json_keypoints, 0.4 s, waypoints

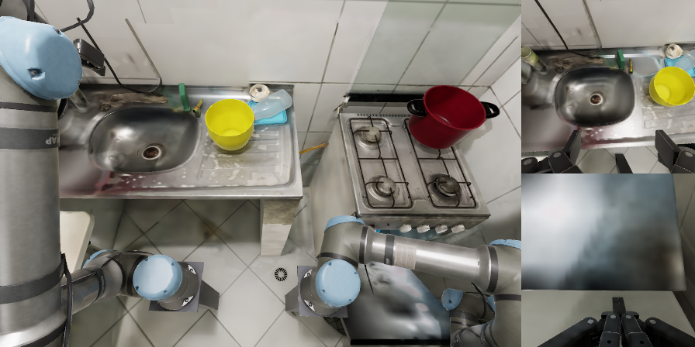R -169 -861 384, -44 -1 -90, 3 -100 -1, 1. L 353 363 1253, 44 -1 -90, -1 -100 1, 88. Camera -100 -21 1642, 49 0 -87, 3 -100 2
{"right": {"points": [-117.2, -859.4, 491.9, -169.8, -850.3, 384.0, -169.1, -870.8, 383.8]}, "left": {"points": [300.3, 364.5, 1360.7, 353.0, 309.6, 1253.4, 354.0, 417.2, 1252.9]}}

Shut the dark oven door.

{"right": {"points": [-128.9, -858.6, 459.0, -181.3, -850.0, 350.9, -180.6, -870.0, 350.8]}, "left": {"points": [300.4, 364.5, 1360.6, 353.1, 309.6, 1253.3, 354.1, 417.2, 1252.7]}}
